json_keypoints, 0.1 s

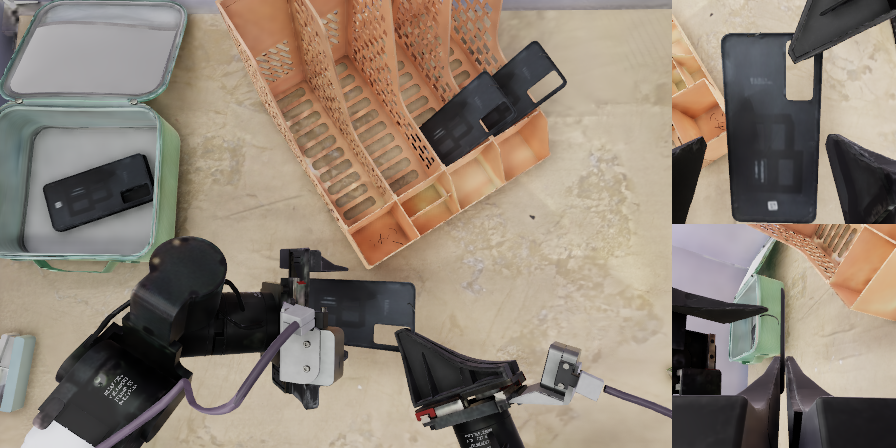R 242 -69 203, 92 32 -21, -2 -50 -87, 3. L 266 8 194, 0 -91 -41, -100 2 -4, 88. Camera 299 1 713, 13 2 -99, -1 -100 -2
{"right": {"points": [131.6, -107.8, 227.6, 242.6, -63.3, 212.7, 242.1, -74.7, 192.8]}, "left": {"points": [265.2, 117.1, 244.0, 211.9, 8.6, 192.0, 319.5, 7.0, 196.8]}}

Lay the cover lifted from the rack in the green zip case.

{"right": {"points": [131.5, -107.7, 227.5, 242.4, -63.8, 211.2, 242.0, -73.7, 193.9]}, "left": {"points": [268.0, 112.0, 240.4, 212.0, 5.0, 188.0, 320.3, 2.4, 189.7]}}
